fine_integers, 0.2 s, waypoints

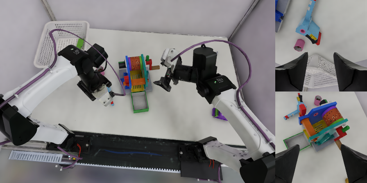R 273 -83 253, 37 85 -37, 92 -29 25, 85. L 232 198 170, 5 -9 -99, -76 65 -10, 51. Camera -122 -14 829, 46 2 -89, 7 -100 1
27292,-8278,25274,-17080,-14900,-13899,8471,23190,19762,16974,-13073,28425,-1652,5113

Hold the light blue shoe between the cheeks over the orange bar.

27301,-8278,25269,-17098,-14880,-13896,8498,23125,17809,14295,-11000,27397,204,5250
